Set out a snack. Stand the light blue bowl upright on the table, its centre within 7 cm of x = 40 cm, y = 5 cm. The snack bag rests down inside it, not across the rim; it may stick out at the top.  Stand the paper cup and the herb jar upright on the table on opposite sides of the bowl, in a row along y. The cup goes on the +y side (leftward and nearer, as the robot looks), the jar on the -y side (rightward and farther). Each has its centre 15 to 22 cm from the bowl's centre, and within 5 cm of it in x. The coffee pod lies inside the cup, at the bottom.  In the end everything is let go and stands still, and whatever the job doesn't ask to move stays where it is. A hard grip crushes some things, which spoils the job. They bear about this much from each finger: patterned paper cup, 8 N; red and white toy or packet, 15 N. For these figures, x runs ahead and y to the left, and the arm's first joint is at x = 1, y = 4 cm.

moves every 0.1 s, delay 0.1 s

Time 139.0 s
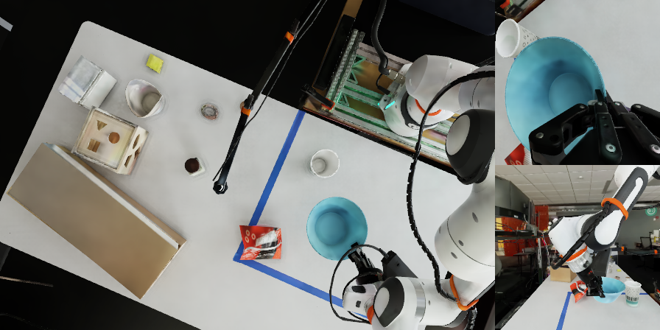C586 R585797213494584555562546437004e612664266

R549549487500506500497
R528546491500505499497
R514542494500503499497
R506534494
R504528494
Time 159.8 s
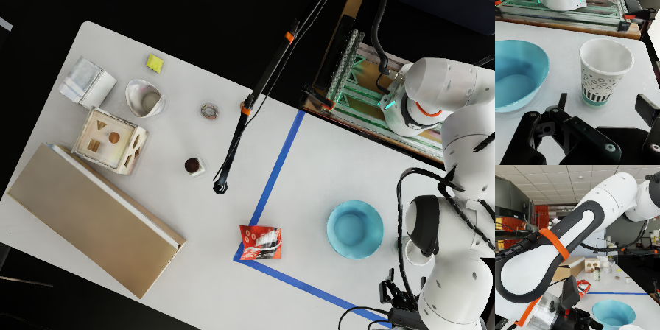C586 R617804194528553580595495471088e609701237

R441487535470533498500
R447486543470533501500
R454491551471532502500
R458496554472531504500
R459498551472531507500
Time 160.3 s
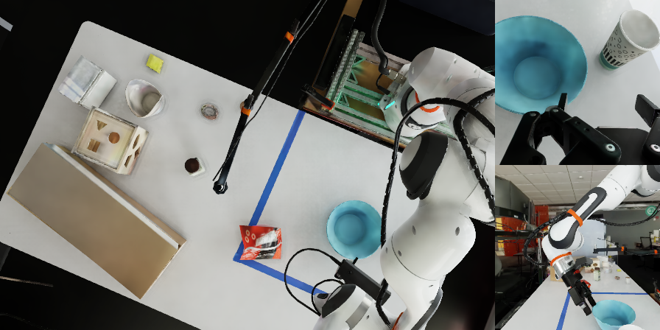C586 R588801201557578527570471435088e597673262

R454496542471531510500
R450493536471531512500
R447491533472531514500
R444491531473531516500
R442491530474531518500
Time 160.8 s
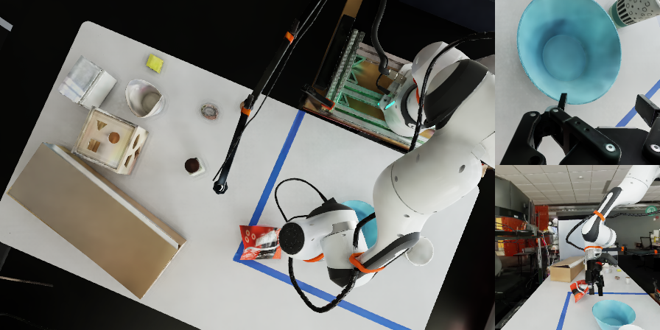C586 R566800213544585471542452423088e600659283

R440491528475531519500
R438492527477531521500
R436492526479531522500
R437493523481529523500
R453494516487519518500
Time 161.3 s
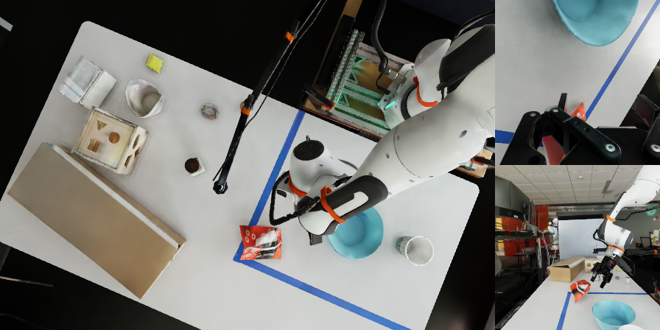C586 R542799224501576435520436426088e602656291

R449494515488520519500
R448495511489520520500
R445497510489521521500
R454502505491515517500
R463506500494509513500
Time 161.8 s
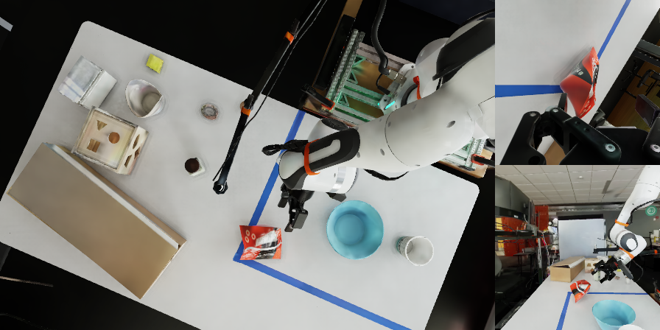C586 R525797232464562431513430430088e600656292

R475506495496504509500
R482504492498500506500
R486502490499498505500
R487500490499498504500
R488500490499498504500
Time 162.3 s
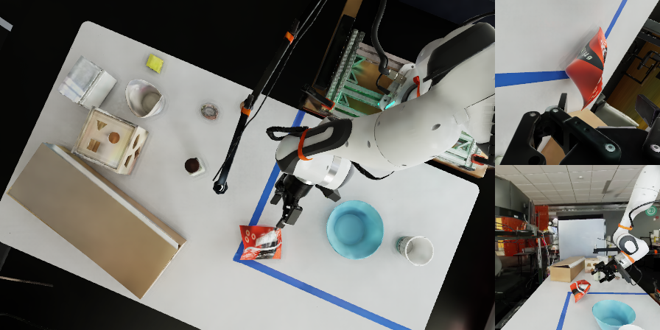C586 R522798233458559431513429431088e597657291

R488500491499498504500
R490501492499498503500
R494502495
R497502498
hold
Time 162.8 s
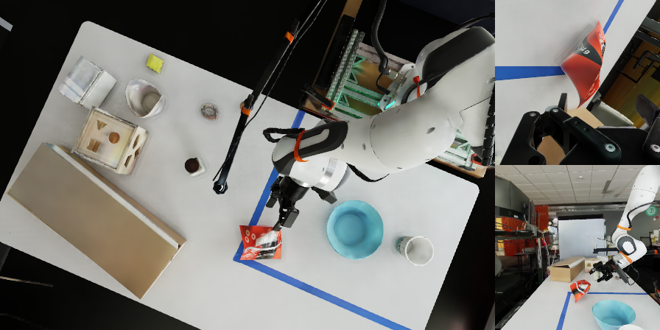C586 R519799231457557430516429432088e595658290

hold
hold
R501498500
R501498500
R501498500
R501498500
R501498500
R501498500
R501498500
R501498500
R501498500
R501498500
R501498500
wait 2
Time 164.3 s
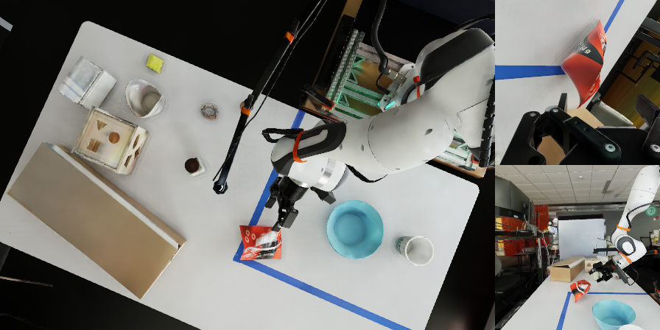C586 R518798230457557430517429432088e595659290

R502500501
R502501501
R502501501
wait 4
R498505496
R496511491
R490526482
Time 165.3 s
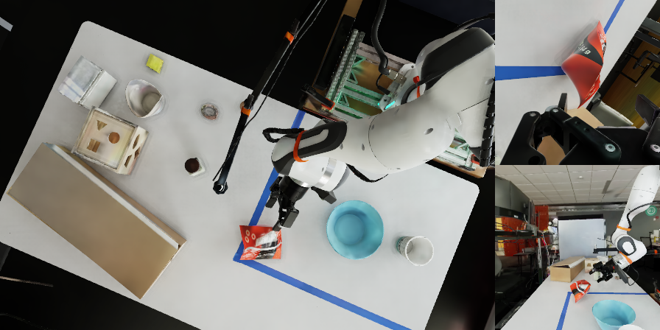C586 R519798230457557430517428432088e594660289

R485540473
R483548469
R483551469
R485546474
R486539479
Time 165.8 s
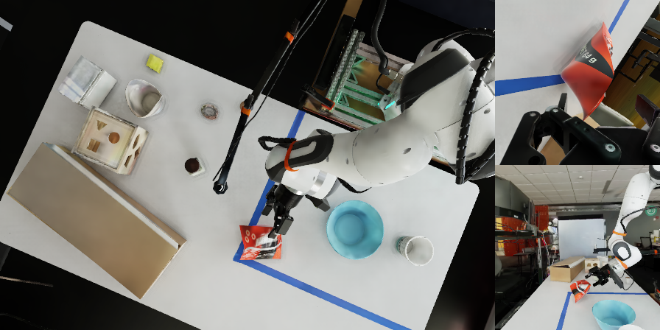C586 R516807224457556429516427433088e588664283

R488532483
R489527485
R492521488
R495516490
R497513492
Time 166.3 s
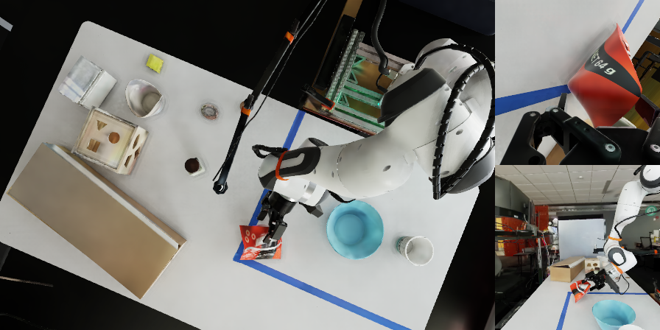C586 R512814220458556429516428433088e583670278

R498511493
R498511493
R498511494
R499511495
R499509496
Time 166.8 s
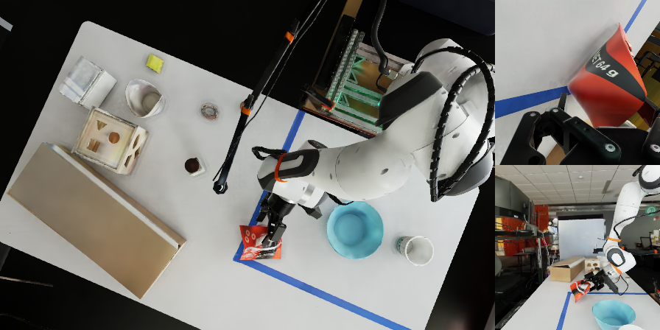C586 R512815219457557429516428432088e582672276

R499505498501499500492
R499502500501500500492
R499499501501500500493
R500498502
R501499502
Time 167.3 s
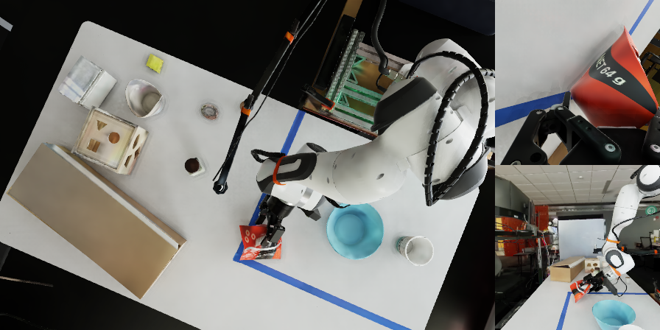C586 R512817218458557430517429432080e581673275

R501499502
R501499502
R501499502
R501498502
R501498501
R501498501
R501498501
R501498500
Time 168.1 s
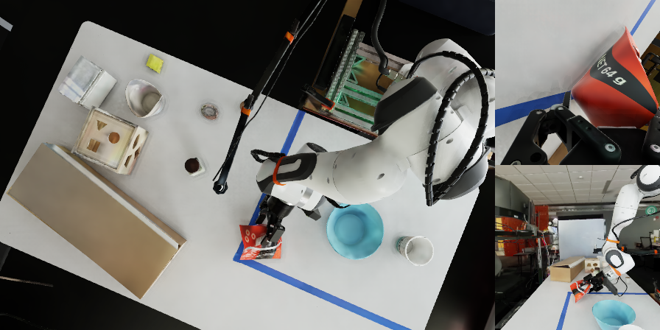C586 R512817218458558430517429431080e581673275

R501498500
hold
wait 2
R501499500499500500489
R501499500499500500489
R501500501499500500492
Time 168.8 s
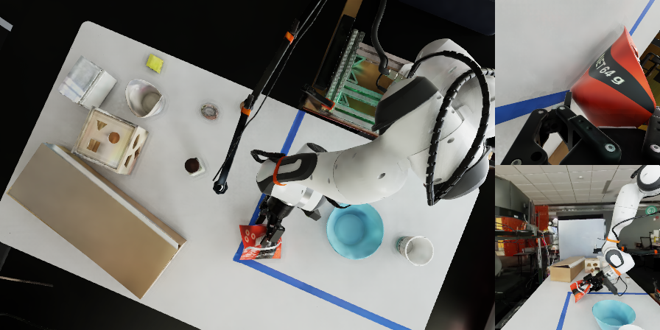C586 R512816218457557430517429431069e581673275

R501501501
hold
hold
hold
hold
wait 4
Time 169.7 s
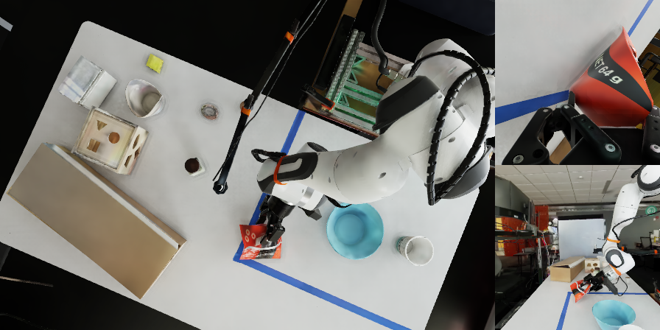C586 R512817218457557430517429432070e581673275

hold
hold
R499501500500500500505
R499501500500500500505
R499501500500500500496
R499500499500500500494
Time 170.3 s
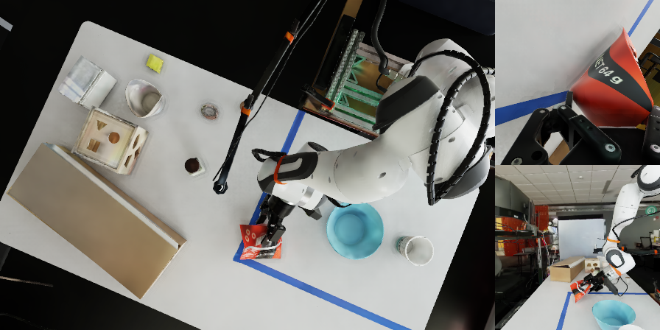C586 R512817218457557430517429432074e581673275

R499500499500500500495
hold
hold
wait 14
R499494500
R500488500
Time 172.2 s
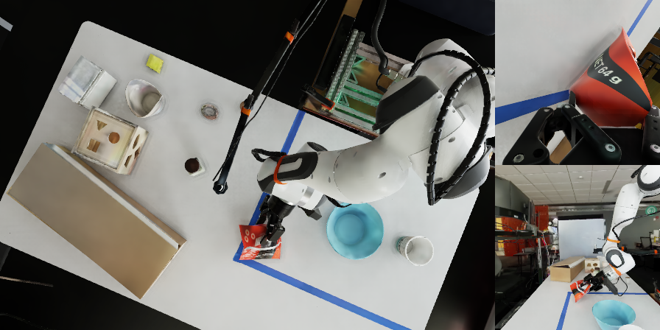C586 R512816218457557430517429432068e582672276

R505475502501498500500
R511462503501496500500
R528453506501490500500
R544449510501485501500
R561448508502478502500
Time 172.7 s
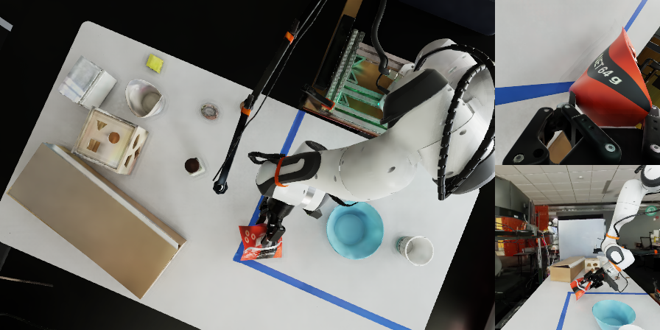C586 R515810219463560429522432431068e586667280

R571448505503473502500
R569450500502473503500
R564453495502475503500
R551462494501481502500
R540471496500486501500
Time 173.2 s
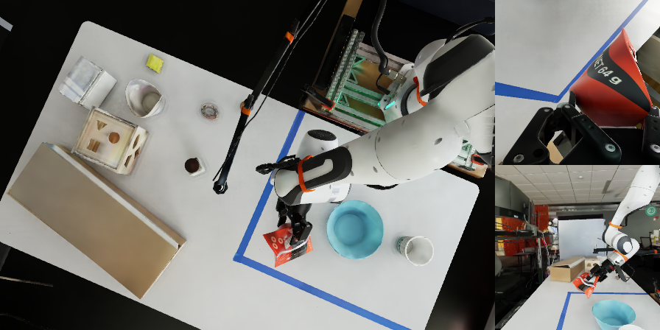C586 R534797219484563424546436438068e598658288

R528480498500492500500
R520486501499496500500
R515490501
R513491500
R512491500
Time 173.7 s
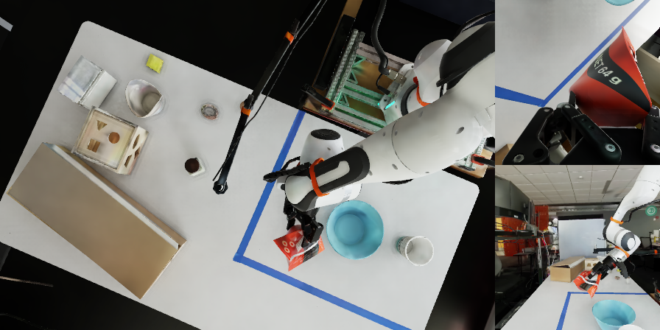C586 R538794219488563424549437440068e603655292

R512491499
R510491499
R508492499
R504495500
R502498500
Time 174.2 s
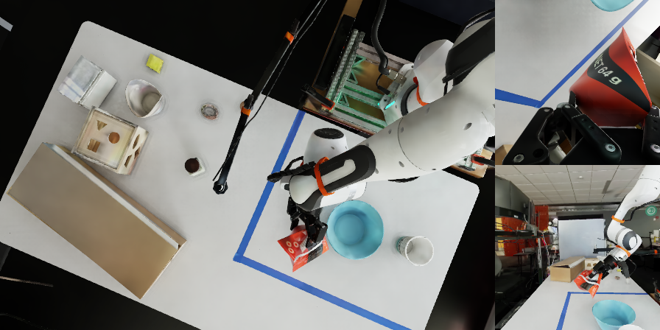C586 R541791219489563423550437441068e605654293

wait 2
R499502499
R498501499
R504498497500496500500
R510494496501493501500
R525485492502485502500
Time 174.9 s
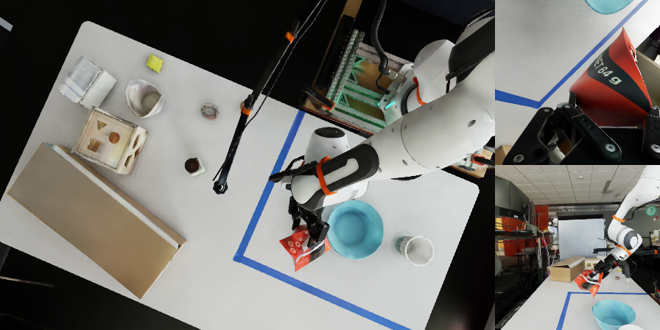C586 R542791219490563423551437442068e606654294

R538475488502479504500
R547469487502472505500
R552467488502468506500
R549471493501465507500
R545476496501464507500
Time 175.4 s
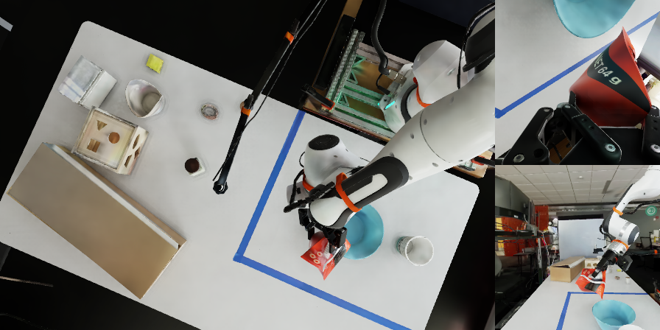C586 R558783214516567427574443463068e613652299

R539484499500464507500
R533490499499464507500
R526495499498464507500
R520499498497462508500
R515504499495461508500
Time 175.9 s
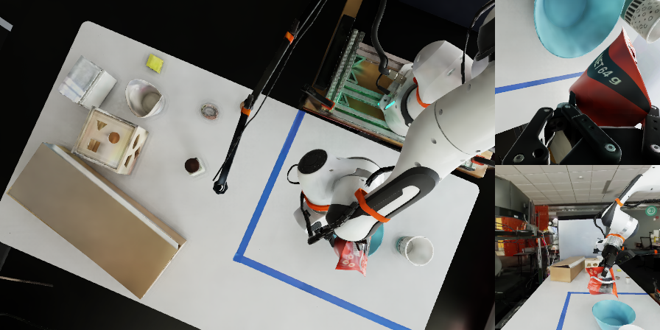C586 R572779215541571442587450501068e615651301

R511509498495461507500
R509512498494461506500
R508514498494460505500
R506518497494463504500
R505521496493466503500
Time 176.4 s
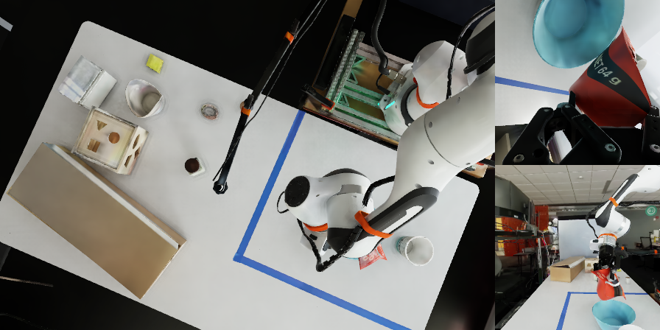C586 R578781217557573462581458541068e611652297

R503534495494473502500
R502545494495478501500
R500549494496486499500
R496550493497491499500
R493546492497495500500
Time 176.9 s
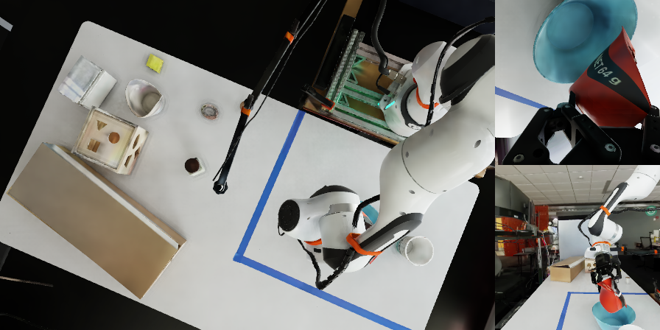C586 R582792219564573477567461563068e603656287

R492541490496498501500
R493534488496499501500
R494529487496500501500
R494521487496500501500
R494514488496500501500
